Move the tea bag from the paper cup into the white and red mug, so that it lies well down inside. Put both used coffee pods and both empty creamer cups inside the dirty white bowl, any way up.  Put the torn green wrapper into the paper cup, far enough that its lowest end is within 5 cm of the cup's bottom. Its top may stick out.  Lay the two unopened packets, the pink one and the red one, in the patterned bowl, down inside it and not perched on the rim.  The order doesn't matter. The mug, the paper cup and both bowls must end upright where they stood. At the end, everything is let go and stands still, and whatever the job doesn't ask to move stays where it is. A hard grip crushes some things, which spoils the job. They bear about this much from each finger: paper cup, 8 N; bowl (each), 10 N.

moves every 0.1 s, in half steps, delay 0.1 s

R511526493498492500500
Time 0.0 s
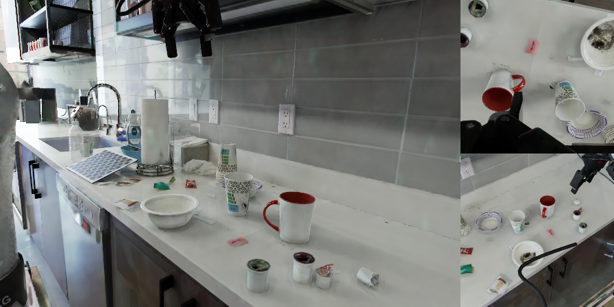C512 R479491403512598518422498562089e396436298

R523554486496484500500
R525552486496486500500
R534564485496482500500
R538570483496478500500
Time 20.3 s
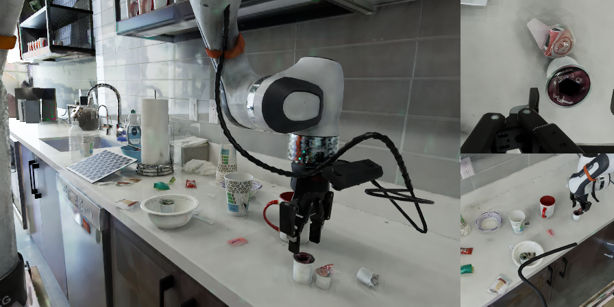C512 R538578388501600500424500435065e459435350

hold
hold
hold
hold
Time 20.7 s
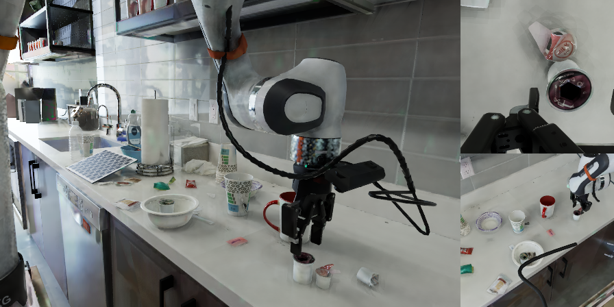C512 R538579388500600500425500434065e460436350

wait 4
R504514502
R506526505
R505534507
R506536505
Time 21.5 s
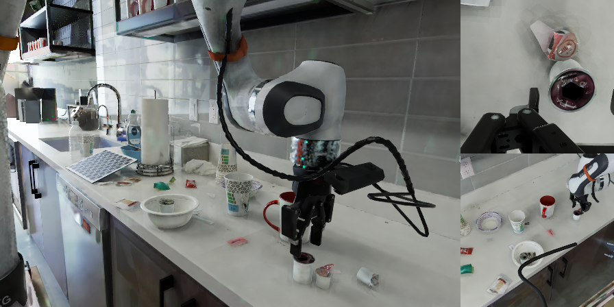C512 R538581389501600500425501434065e461436351

R504534502
R504528502
R504522500
R502518500
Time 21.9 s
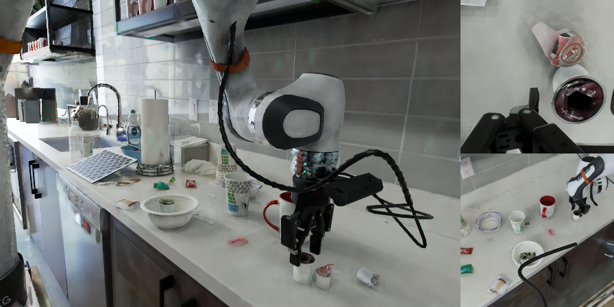C512 R539585389500600500425500434065e463439353

R502518500
R500518500
R500512502500500500485
R500508502500500500485
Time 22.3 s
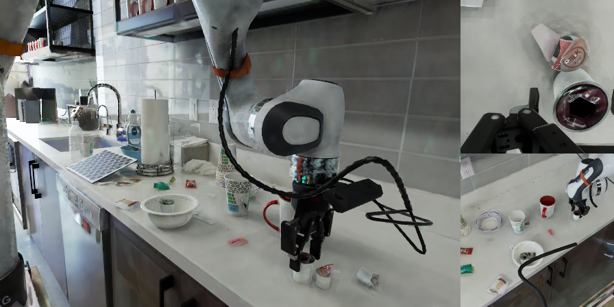C512 R539588389500600500425500434062e465440354

R502502502500500500488
hold
hold
hold
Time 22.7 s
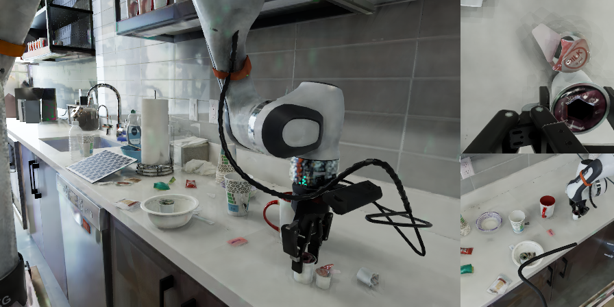C512 R539588389500600500425500434050e465440354

hold
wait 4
R498500500500500502460
R498500500500500502460
R498500500500500502460
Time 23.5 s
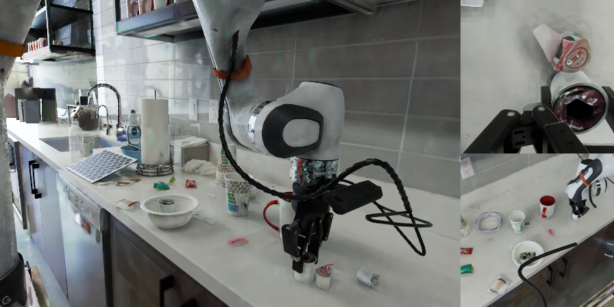C512 R539588389501600500424501435045e465440354

R498502498500500502460
R498500498500500502460
R498500498500500502460
hold
